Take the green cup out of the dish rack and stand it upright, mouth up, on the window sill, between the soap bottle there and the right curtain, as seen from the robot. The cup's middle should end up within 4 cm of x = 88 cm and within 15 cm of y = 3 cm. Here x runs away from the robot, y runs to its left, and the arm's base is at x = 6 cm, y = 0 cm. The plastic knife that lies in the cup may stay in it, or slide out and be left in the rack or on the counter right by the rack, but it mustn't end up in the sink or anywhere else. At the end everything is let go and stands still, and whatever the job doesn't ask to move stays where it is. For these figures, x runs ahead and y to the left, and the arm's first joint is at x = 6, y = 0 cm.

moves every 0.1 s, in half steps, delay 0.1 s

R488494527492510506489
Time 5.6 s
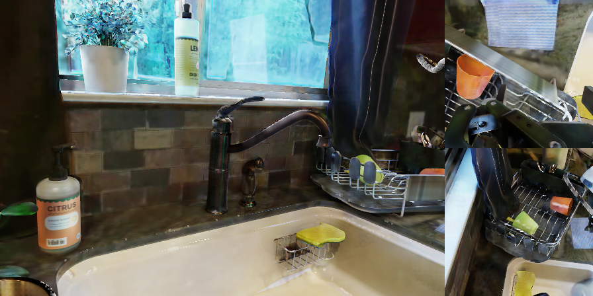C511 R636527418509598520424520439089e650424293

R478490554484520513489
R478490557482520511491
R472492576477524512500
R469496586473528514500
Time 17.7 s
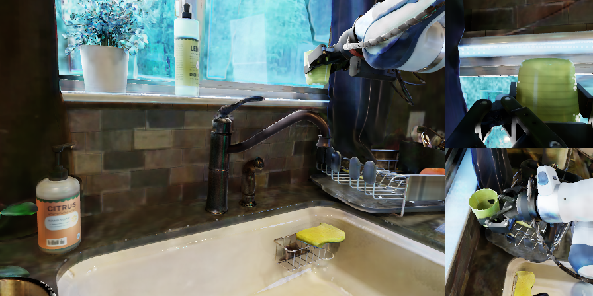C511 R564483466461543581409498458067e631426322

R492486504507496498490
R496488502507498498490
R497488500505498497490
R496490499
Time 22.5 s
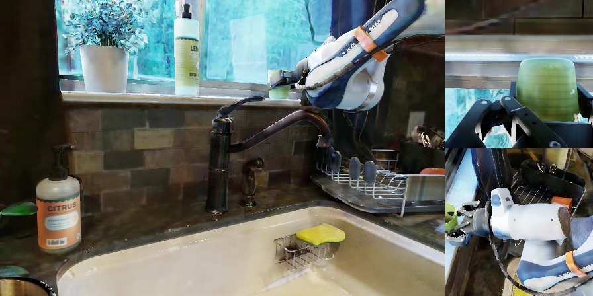C511 R543495488456532584412501453067e616442349

R501502498500500500522
R501500498500500500515
R501498498500500500506
hold
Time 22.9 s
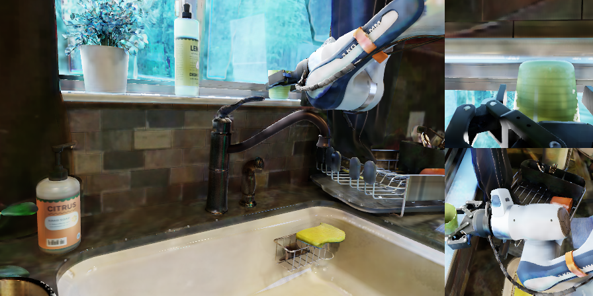C511 R542496488456532584412500453089e616442349

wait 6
R511490481
R522484461
R535478438
R544476417494500498500
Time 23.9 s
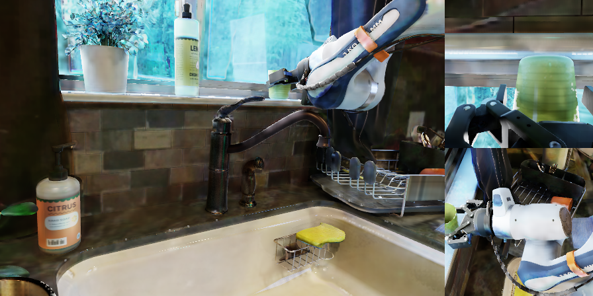C511 R543494487455531584412500453089e617441348

R548476412493500496500
R547478414493500496500
R543486421491500495500
R537494432491500495500
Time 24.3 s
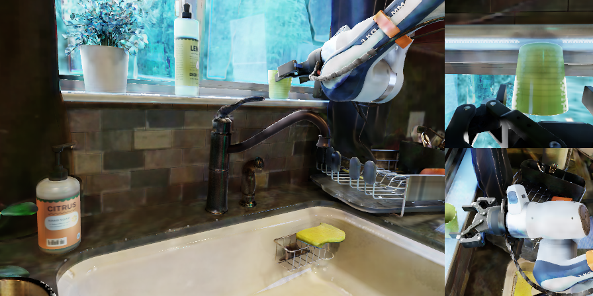C511 R548489478456531584412500453089e621435340

R531500442491500495500
R526504451491500495500
R522504458490500497500
R520506464490500497500
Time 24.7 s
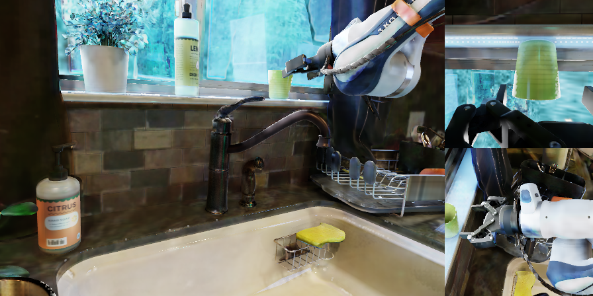C511 R551487471456532584412500453089e624431334

R518504466491500495500
R519504469491500495500
R517504470491500495500
R514506475491500495500
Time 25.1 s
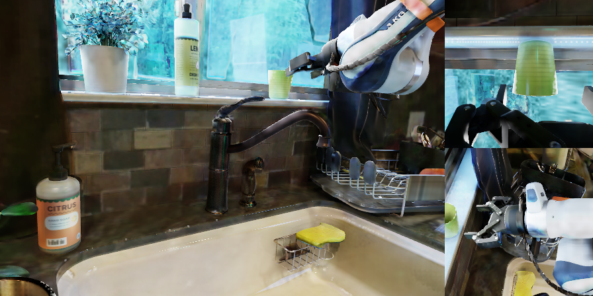C511 R553486468456533583412500453089e625429331

R511508481491500495500
R510510485493500496500
R509510487493500496500
R508510488493500496500
